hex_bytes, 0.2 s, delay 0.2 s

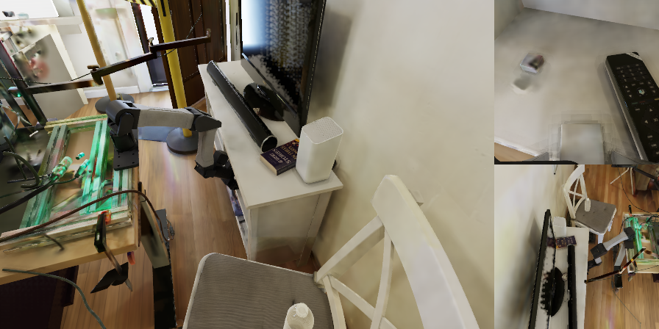R -59 961 896, 65 64 41, 54 -1 -84, 73. Camera 978, 0 68 73, 100 0 0

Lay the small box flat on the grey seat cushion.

8008008008008008008F3
